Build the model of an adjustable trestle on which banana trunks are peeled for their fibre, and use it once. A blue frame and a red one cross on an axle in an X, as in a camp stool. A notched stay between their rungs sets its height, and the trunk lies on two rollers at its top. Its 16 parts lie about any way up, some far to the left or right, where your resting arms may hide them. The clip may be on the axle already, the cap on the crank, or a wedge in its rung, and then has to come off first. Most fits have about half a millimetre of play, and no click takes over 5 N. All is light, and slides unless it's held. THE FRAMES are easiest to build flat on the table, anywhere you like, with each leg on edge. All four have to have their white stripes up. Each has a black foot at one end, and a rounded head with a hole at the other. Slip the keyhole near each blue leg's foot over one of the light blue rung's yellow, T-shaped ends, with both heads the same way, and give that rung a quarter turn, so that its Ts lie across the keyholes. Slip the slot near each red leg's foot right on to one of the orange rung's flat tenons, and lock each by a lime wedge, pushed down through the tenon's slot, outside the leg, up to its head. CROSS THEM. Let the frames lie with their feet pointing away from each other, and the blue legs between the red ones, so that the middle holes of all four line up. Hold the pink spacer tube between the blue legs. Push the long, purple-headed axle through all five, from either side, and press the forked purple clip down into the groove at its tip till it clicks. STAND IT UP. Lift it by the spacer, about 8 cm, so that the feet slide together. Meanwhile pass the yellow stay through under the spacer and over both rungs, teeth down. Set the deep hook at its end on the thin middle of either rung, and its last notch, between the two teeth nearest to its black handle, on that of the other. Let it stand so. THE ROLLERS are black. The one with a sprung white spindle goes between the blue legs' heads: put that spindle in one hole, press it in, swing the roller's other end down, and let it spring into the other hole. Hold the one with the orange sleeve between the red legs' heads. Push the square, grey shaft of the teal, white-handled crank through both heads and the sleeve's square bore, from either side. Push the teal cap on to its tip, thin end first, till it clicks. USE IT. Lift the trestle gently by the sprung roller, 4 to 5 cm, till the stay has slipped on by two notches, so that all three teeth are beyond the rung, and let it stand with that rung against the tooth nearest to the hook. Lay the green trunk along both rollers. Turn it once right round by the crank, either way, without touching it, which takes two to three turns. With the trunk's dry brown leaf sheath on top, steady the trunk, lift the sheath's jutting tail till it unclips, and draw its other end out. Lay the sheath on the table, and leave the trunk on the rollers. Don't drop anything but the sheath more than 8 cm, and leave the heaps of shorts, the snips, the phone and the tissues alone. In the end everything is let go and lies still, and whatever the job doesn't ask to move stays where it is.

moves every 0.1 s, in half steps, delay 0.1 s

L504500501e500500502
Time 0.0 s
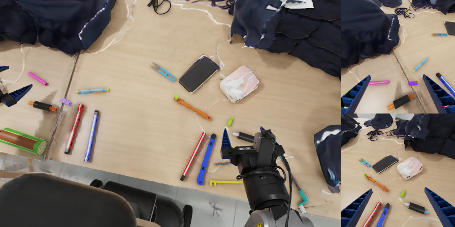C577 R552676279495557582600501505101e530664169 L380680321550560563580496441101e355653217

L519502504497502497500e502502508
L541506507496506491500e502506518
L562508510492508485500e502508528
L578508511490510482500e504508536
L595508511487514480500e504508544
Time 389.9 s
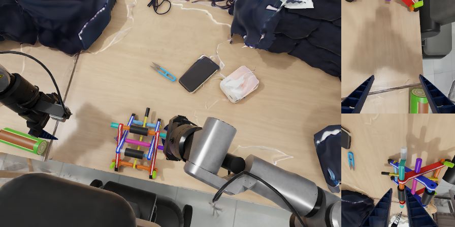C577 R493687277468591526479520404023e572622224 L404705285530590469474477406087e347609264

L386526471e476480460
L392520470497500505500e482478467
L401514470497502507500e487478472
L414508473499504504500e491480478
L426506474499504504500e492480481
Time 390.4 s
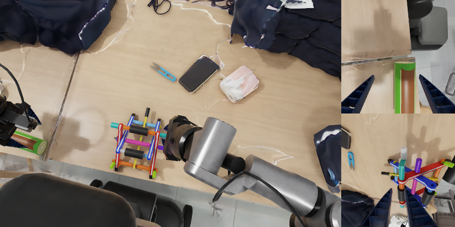C577 R493687277468591526479520404023e572622224 L375710278527590467471475408087e342604255

L440504479e495484487
L456502486499502502500e496488491
L471500490e499492494
L488500494e499496496
L497500497
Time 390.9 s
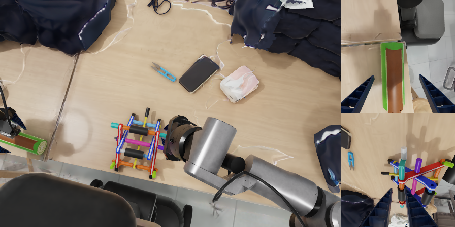C577 R493687277468591526479520404023e572622225 L365710274525591466470474408087e341601252

hold
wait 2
R481482496497502503500e495496513
R442446481488502509500e482484547
R416420464486498509500e471472570
R434432470491496504500e473472562
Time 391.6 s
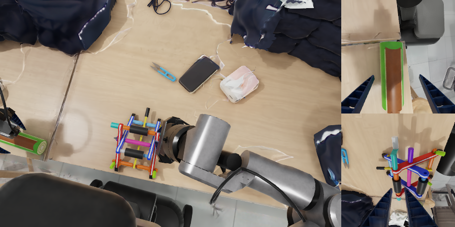C577 R486681273465591520476512404023e571621229 L365710274525591466470474408087e341601252

R469466489e484484530
R494492501
hold
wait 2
R486524493496500501500e490514509
R457570473488500501500e469542528
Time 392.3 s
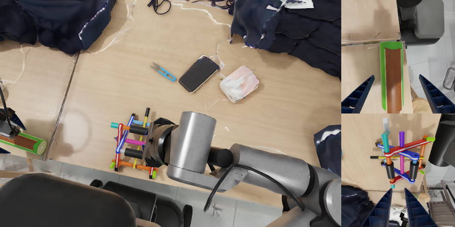C577 R479676271463591517477509403023e566619237 L365710274525591466470474408087e341601252

R432604448482496500500e451564538
R442590444485494499500e455554529
R472542469492496500500e478526513
R494510491
hold
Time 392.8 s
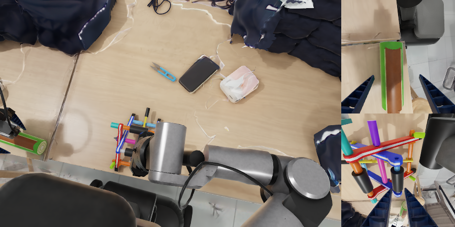C577 R470692262463593508480500402023e560627241 L365710274525591466470474408087e341601252

hold
hold
hold
R499506502500502500521
R499512502500502500521
R498516499500500500511
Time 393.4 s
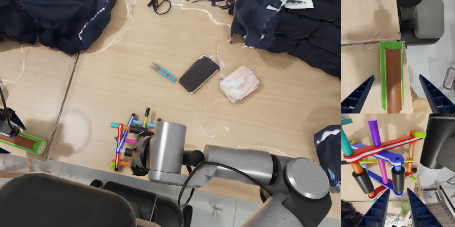C577 R469692263463593508479500402038e560628241 L365710274525591466470474408087e341601252

R500516498e501492504
R500514498e501488506
R505508503
R502506501
R502508501
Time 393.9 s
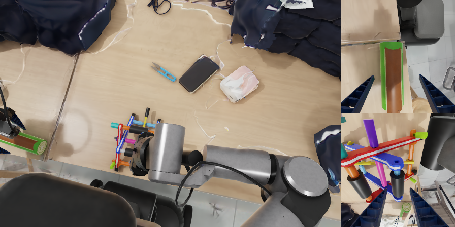C577 R469695263463593508479500402044e559628242 L365710274525591466470474408087e341601252

R502510500
R501512498
R500512498
R500512498
R500512498e500496502
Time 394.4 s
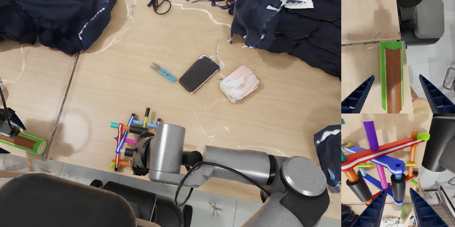C577 R469698263463593508479500402044e559628241 L365710274525591466470474408087e341601252

R501512498e500494502
R504510501
R504510501
R502508501
R502504500500500500460
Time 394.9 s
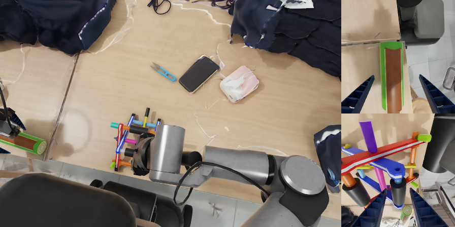C577 R469700263463593508479500402044e559628242 L365710274525591466470474408087e341601252

R500502498500500500460
R500502498500500500470
R501502498500500500474
R501502498500500500474
R502500500500500498474
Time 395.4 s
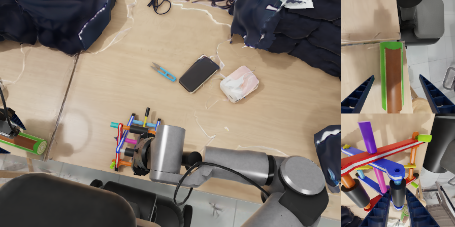C577 R469700263463592508479500402027e559629241 L365710274525591466470474408087e341601252

R502500500
hold
hold
hold
R500492502
R501482504
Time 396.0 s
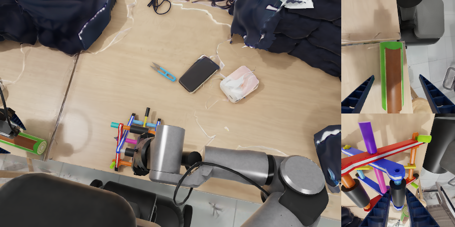C577 R470700263464593508479500402027e559628242 L365710274525591466470474408087e341601252

R500476508
R498472511
R499474513
R498476511
R500478510
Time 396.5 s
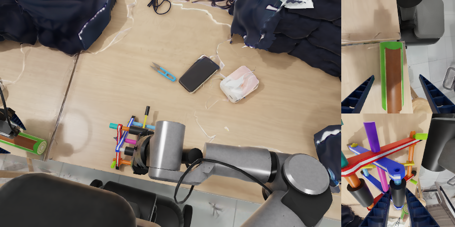C577 R470695264464593507479499402027e559625243 L365710274525591466470474408087e341601252

R498480511
R498480511
R498480511
R501478512
R501478512
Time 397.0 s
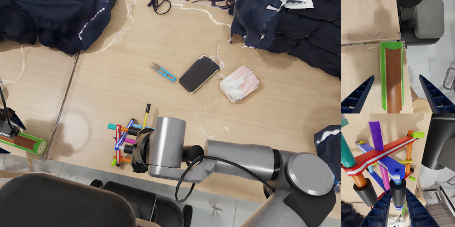C577 R470692265464593507479499402027e560623244 L365710274525591466470474408087e341601252

R498488509
R497498505e502488501
R499502502e502490501
R500502500
R498502500
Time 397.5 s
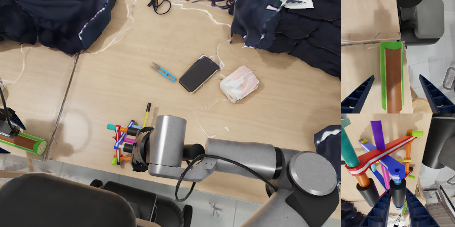C577 R470691265464593508479500402027e560621244 L365710274525591466470474408087e341601252

R498504499
hold
hold
hold
hold
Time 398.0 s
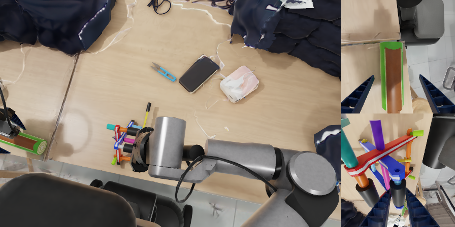C577 R470691265464593508479501402027e560621244 L365710274525591466470474408087e341601252

R500502500500500500516
R500502500500500500516
R500502500500500500513
hold
hold
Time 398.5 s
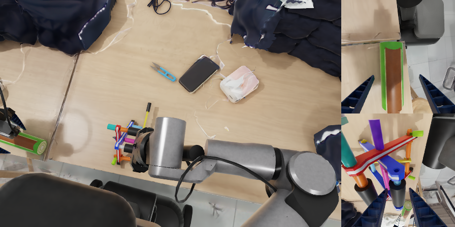C577 R470692265464593508479500402041e560621244 L365710274525591466470474408087e341601252

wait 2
R500474500
R500448500
R499434506
R501436506
R501462506
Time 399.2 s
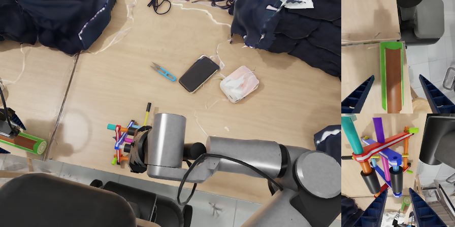C577 R470681265463593507479499402041e560616246 L365710274525591466470474408087e341601252

R501486506
hold
hold
L500512500500500500490
L500524500502500500490
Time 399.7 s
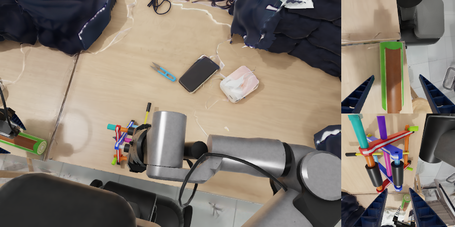C577 R470679265463593508479500402041e560614246 L365711274524591466470474408083e341602252

L504534499500498500495
L503534497
L506522499
L506522499
L504528501
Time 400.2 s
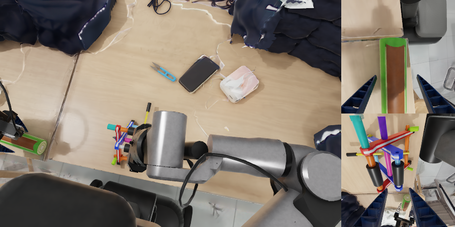C577 R470679265464593508479500402041e560614246 L364717274524591466471474408077e341607253

L506532499
L506528499
L506516499501500498460
L506506501501500498460
L504504499500500498460
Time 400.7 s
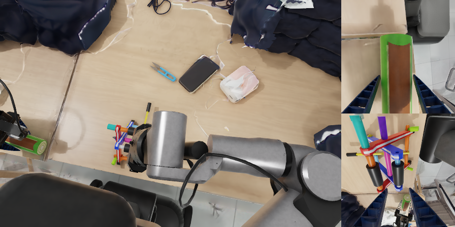C577 R470679265464593508479500402041e560614246 L365722274525591467471474408056e341611253

L504502499500500498460
L504502499500500498460
L506502499500500498460
L506456499
L506410499
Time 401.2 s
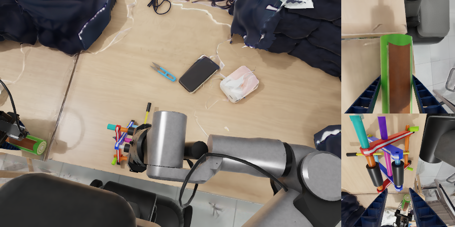C577 R470679265464593508479500402041e560614246 L366721274526591467471474408056e342608253

L491386504
L492386502
L494386499
L494386499
L494434499
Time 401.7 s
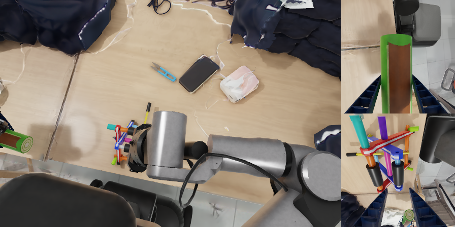C577 R470679265464593508479500402041e560614246 L367690274527590467471475408056e344584251

L494480501
hold
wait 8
R506498507494510501500e505502495
R521494528482536504500e509506488
R542488556467568508500e517510477
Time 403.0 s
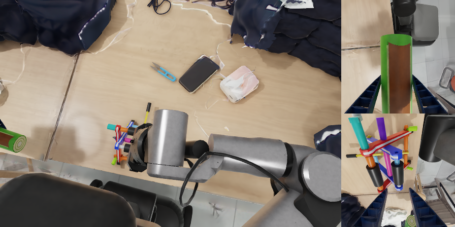C577 R471678267463593507468494405041e561614244 L366687274526591467471475408056e347578251

R559478570453590511500e522512470
R573466575444604515500e525512465
R578456572439608522500e526512461
R578448564440602526500e525510459
R573446551445588527500e522508464
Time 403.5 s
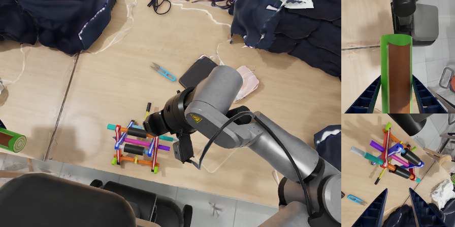C577 R489668284450587497415451480041e567617237 L366687274526591467471474408056e347578251

R560454537459566526500e517506469
R538472524475540516500e512504479
R517492510489516507500e504502493
R505500503
R502502500
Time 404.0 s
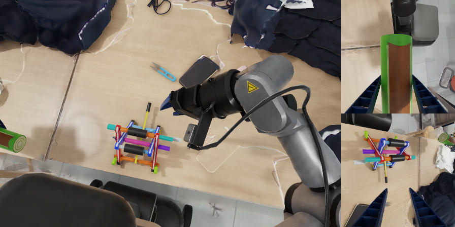C577 R497661289439579498422440518041e570617232 L366687274526591467471474408056e347578251

hold
hold
R500504500498504500500e501502498
R503512497490514502500e504508489
R508524492483524506500e507516478
R511536487475536508500e511524467
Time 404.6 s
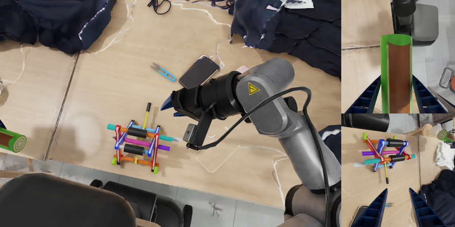C577 R498663288437578499426440529041e571619229 L366687274526591467471474408056e347578251

R514546482467544510500e513528458
R519552477461550511500e513530450
R522556472456556512500e513530442
R523558468454560513500e514528435
R524560464454560513500e511522432
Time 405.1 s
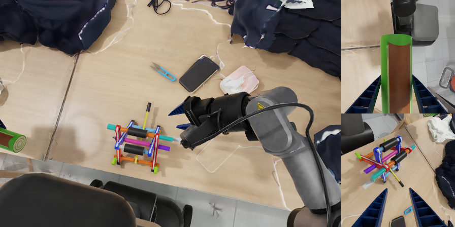C577 R502676283430571505459454579041e573625217 L366687274526591467471474408056e347578251

R525558459454558513500e509518432
R525554457453556511500e506512437
R523550458457550510500e505508441
R522542462463544509500e503504450
R517534467467536508500e501502459
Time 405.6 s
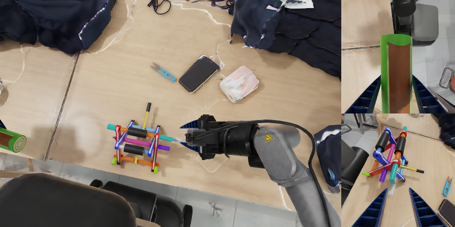C577 R508688274427567513507489599041e575629203 L366687274526591467471474408056e347578251

R512526473477526505500e501500469
R507516484486516503500e499500480
R503506493494506501500e500500492
hold
hold
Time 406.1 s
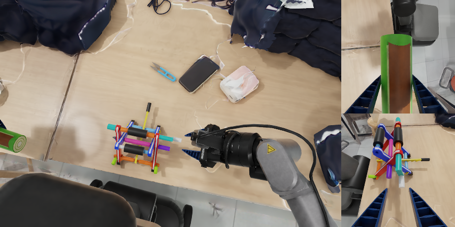C577 R510692270427567514519500598041e575629198 L366687274526591467471474408056e347578251

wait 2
L502500501e498506500
L511502504e496510501
L528504508499498496490e495516503
L545504510498496492490e491524504
L557504514498494490490e489528505
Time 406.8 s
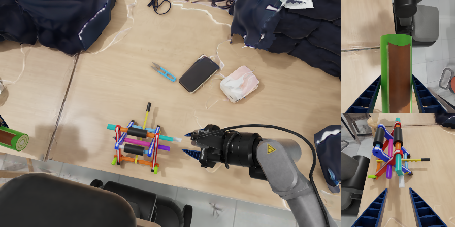C577 R510692270427567514519500598041e575629198 L370687276527590467473474407056e346580251

L570502519500492490490e489534507
L581498522500492490490e490536509
L589496522500494490490e493542514
L598492523500496490490e494546520
L606484525499498488490e500548527
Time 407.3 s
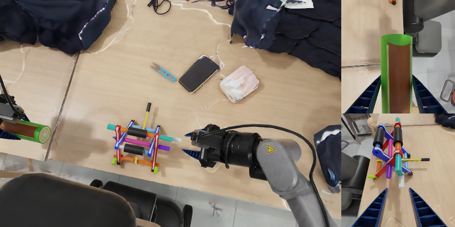C577 R510692270427567514519500598041e575629198 L387687280535588468478474406056e344588253

L612478523499498488490e506548534
L614472521498498492490e511546540
L617466516499502494490e519546547
L620462513503504493490e526542551
L619456507503504495490e533536554
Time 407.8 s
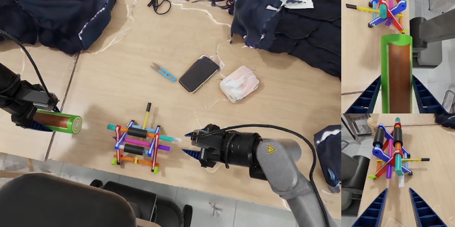C577 R510692270427567514519500598041e575629198 L414680285541585468480474406056e347599263

L613452500e540530558
L610450497506506499490e547522559
L604448490509506502490e555514559
L599446485511506502490e559506558
L594448480511506502490e564500555
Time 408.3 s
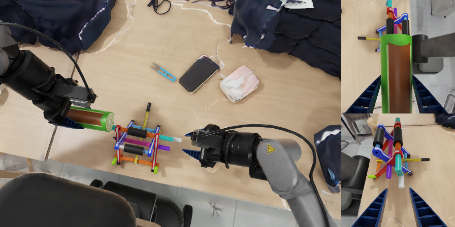C577 R510692270427567514519500598041e575629198 L443667284539587472480478405056e359604278

L585450478513504503490e568492552
L579452476515504503490e568486546
L570454474515504503490e569480541
L563460471515504505490e570478535
L555464471515504503490e566476530
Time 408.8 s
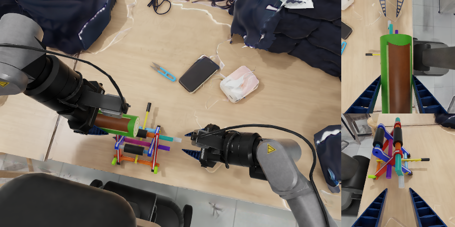C577 R510692270427567514519500598041e575629198 L461655279535592482481488402056e374601288

L547468473513504501490e558474521
L540472476513502501490e553474516
L534478478513502501490e548478513
L526482480511502502490e541482509
L521488485506502501490e530486507
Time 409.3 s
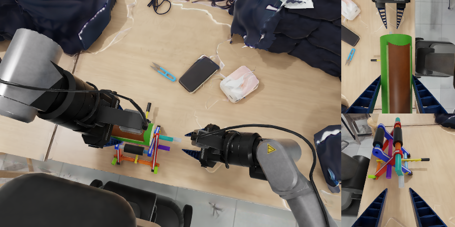C577 R510692270427567514519500598041e575629198 L469649274534594491482497402056e385596292

L514492491e519492504
L507498494e511496502
L505500497
L505500497
L505498497
L505498497
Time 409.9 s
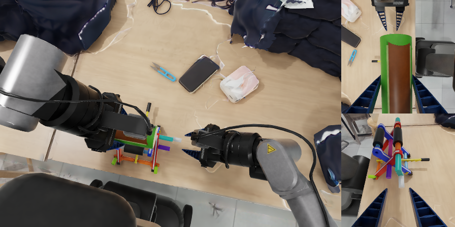C577 R510692270427567514519500598041e575629198 L471648273534594493481499402056e388595293

L503500497
hold
L503514503502498500490e502506501
L505552511e501526504
L501600512500498502490e497554505
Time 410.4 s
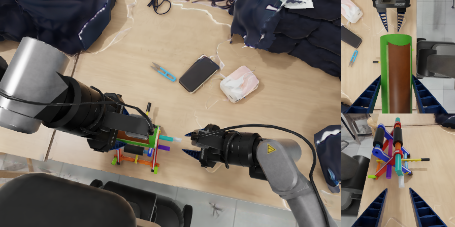C577 R510692270427567514519500598041e575629198 L472650274535594494482501402056e389597293

L497630503e497570505
L493632487e494574499
L488612476497504503490e493566497
L490572476496504501490e495544495
L494530485e497518497
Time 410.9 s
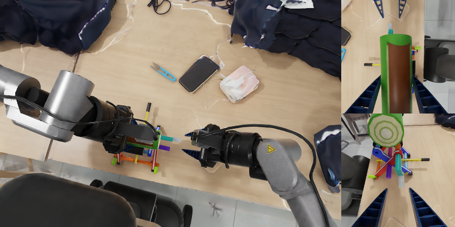C577 R510692270427567514519500598041e575629198 L472679273534594494481501402056e388611293

L499506494
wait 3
L500504498
L500508498
L500510498
L500510498e502486501
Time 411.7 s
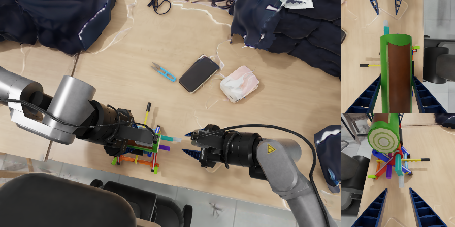C577 R510692270427567514519500598041e575629198 L472681272534594494481500402056e387613293

L500508498e502482501
L496506507
L496508507
L496510507500500502490
L495510505
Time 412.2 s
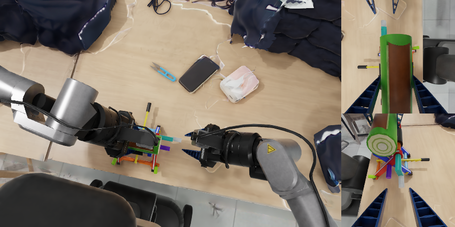C577 R510692270427567514519500598041e575629198 L472683272534594493480500402056e388612293

L497506503
hold
hold
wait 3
L500502500500500500520
L500502500500500500520
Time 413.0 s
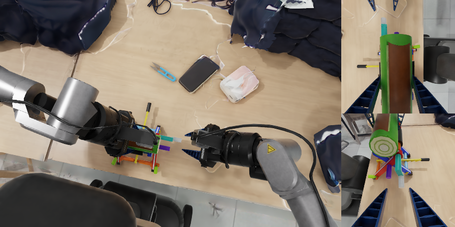C577 R510692270427567514519500598041e575629198 L472684272533594493480500402057e388612293

L500500500500500500517
hold
hold
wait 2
L500474500
L500446500
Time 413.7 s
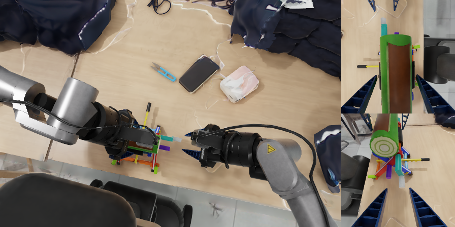C577 R510692270427567514519500598041e575629198 L471683271533594492480499402075e388610293

L501430506
L499430506
L499458506e496458499
L501484506e498474499
L497498505
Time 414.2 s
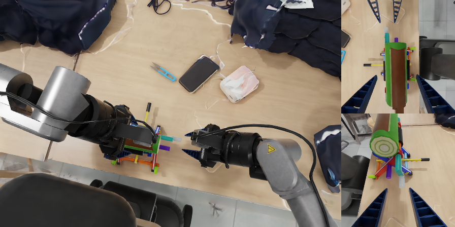C577 R510692270427567514519500598041e575629198 L472671272534594493480499402075e388603293

hold
hold
hold
hold
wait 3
R497504503500500500488
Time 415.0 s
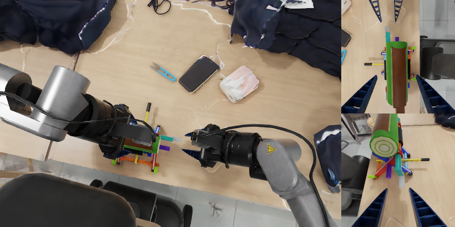C577 R510692270427567514520500598041e575629198 L472670272534594493480500402075e388602293

R491508506500500500488
R491510506500500500493
R491508506
R493508506
R493508506
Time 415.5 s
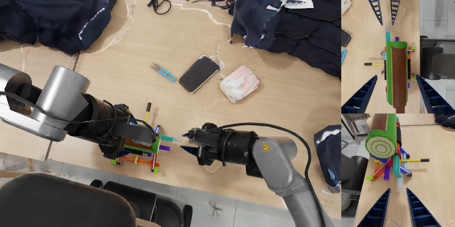C577 R508693272427567514520500598030e574631200 L472670272534594493480500402075e388602293

R495508505
R495506505
R497504503
R494506501
R494508501
